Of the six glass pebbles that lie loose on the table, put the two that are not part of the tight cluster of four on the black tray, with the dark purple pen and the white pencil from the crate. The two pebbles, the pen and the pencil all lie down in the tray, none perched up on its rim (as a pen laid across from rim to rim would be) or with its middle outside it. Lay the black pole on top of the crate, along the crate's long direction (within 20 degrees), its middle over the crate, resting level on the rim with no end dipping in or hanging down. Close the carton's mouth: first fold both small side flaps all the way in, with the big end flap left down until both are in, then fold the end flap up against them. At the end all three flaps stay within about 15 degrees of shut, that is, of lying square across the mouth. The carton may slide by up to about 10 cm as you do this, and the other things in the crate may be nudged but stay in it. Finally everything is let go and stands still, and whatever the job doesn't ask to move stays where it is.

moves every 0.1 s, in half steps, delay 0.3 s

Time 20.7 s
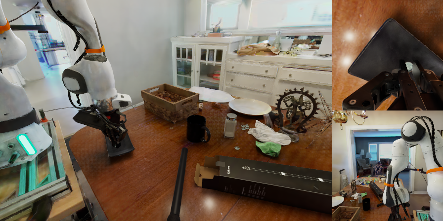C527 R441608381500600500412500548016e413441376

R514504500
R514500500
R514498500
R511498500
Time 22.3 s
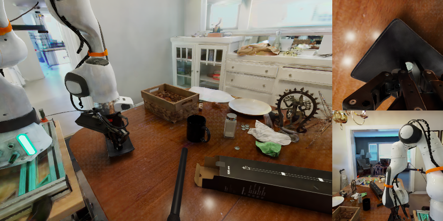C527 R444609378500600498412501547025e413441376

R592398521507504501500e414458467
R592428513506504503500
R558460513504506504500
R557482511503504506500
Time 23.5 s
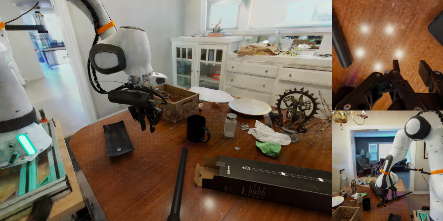C527 R479588378503600499410503544035e404436378

R575502510504498507500
R586500513504498507500
R566500516506500506500
R572502516506500506500
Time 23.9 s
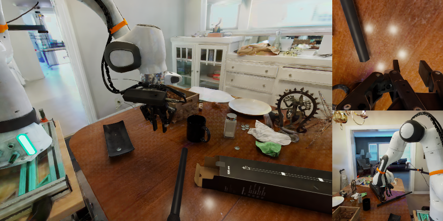C527 R490588376502600498409503542035e409439380

R576502517506498506500
R588500517506498506500
R569502518504498504500
R572502518506498506500
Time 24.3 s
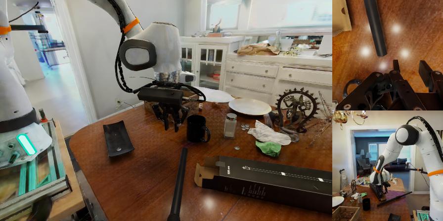C527 R501587375502600498409503542035e415443382

R576504520506498506500
R590500520506498506500
R571502520507498504500
R575502521507498504500
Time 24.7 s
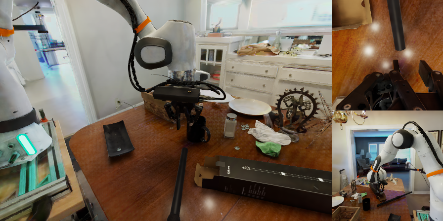C527 R512586374502600497409503540035e421447382

R579502523507498504500
R593500523506498506500
R572500524507498504500
R578502524507498504500
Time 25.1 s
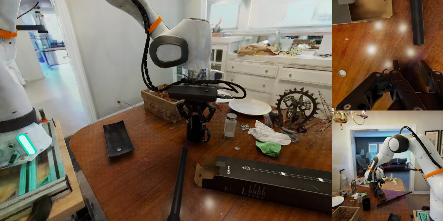C527 R523586373502600497408503539035e426452383

R582502523507496504500
R595500524507496504500
R574500526507498504500
R579508526507498504500
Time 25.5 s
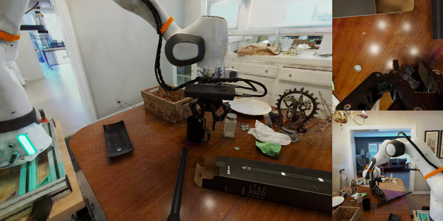C527 R535585372502600497408503538035e432459383

R583516527507496504500
R598520527507496504500
R596540526507496504500
R592558527507496504500
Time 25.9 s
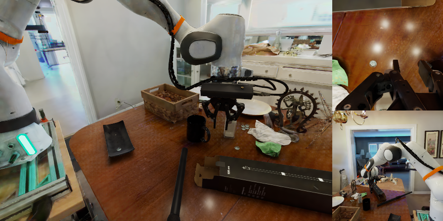C527 R545585371502600497407503537035e438467381

R583570527508498503500
R564558530508498503500
R545554531507500501500
R530546535507500501500
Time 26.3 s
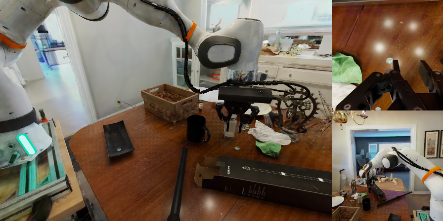C527 R557591370501600497407502536035e445480379

R521540538508500503500
R516532538508500503500
R513526535508502503500
R510520535508502503500
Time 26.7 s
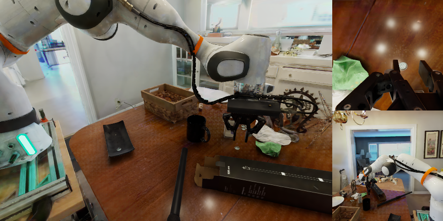C527 R562600370501600496406502535035e449492377

R507518535508502503500
R507516535508502503500
R507516535508504503500
R506514537508504503500
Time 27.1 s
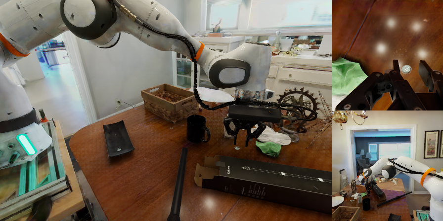C527 R563604370501600496406502534035e450497376

R504510535508504503500
R503504537508504503500
R501498535508504503500
R501496535508504503500
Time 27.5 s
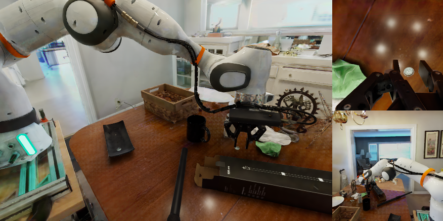C527 R564607370501600496406502534035e450500376

R501494535508504503500
R501496530507504501500
R501498518
R500502508
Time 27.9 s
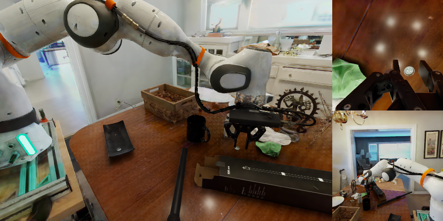C527 R564607372500600499406501534035e450502376

hold
hold
hold
hold
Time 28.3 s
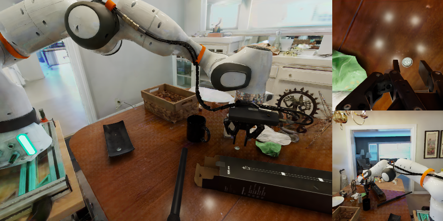C527 R564607374500600501406500535035e450502376

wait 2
R497502503
R497506506
R497508508
R496514510
R496518510
R497518508
R499520507
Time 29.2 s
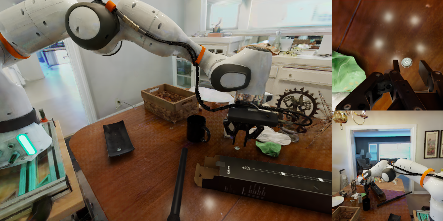C527 R564607375499600501407499536035e450503376

R501520504
R504518504
R507520504
R508522503
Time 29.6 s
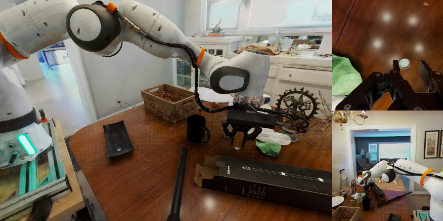C527 R562610375498600501407498535035e450504376

R510520504
R511518503
R511514503
R513512501
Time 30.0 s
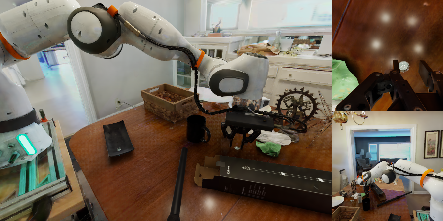C527 R562612376498600501407497535035e450505376

R511512500
R511512500
R511514500
R510514499
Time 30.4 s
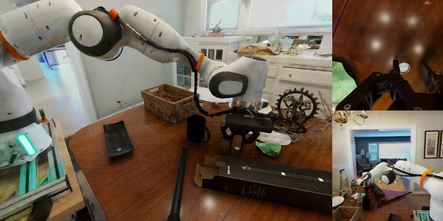C527 R562614376497600501407497535035e451507376

R510514499
R510512499
R508512500
R507512499
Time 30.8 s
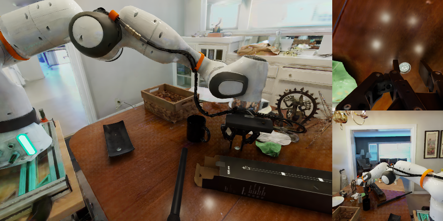C527 R562614376498600501406498535035e451507376

R507512499
R507512499
R504512499
R503512500
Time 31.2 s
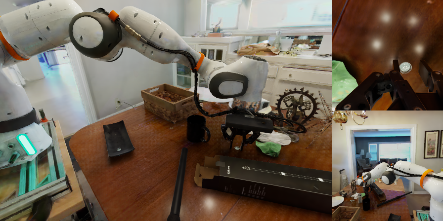C527 R563614376499600500406499535035e451507376

R500500500
hold
hold
hold
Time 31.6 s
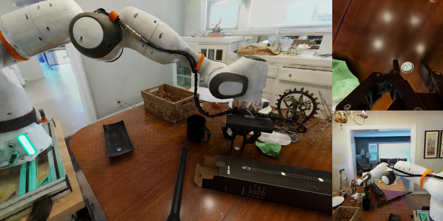C527 R563614376500600500407499535035e451508376

hold
R494500500500500503465
R492500500500500503465
R492500500500500503468
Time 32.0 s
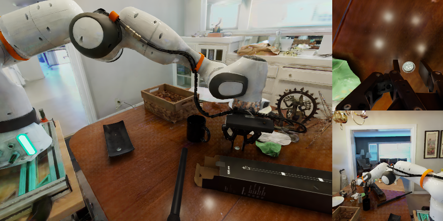C527 R564614376500600500407500535035e451508376

R490502501500500503478
R490502501500500503483
R490502501500500503483
R490502501500500503483
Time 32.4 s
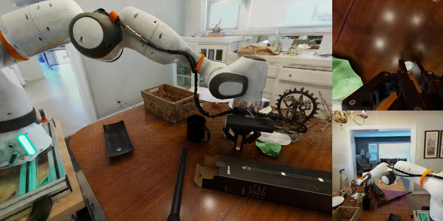C527 R564614376501600500407500536018e451507376

R490502501
R490502501
R490502501
R490456501
R490408501
R482364504
R473326504
R467354504
R431366507499498507490
R400382510497496508490
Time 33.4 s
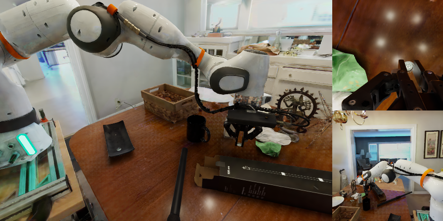C527 R565604376502600501407502536018e450500377

R377410513496496507490
R370428514496494504490
R366444513496494501490
R393458503496494501490
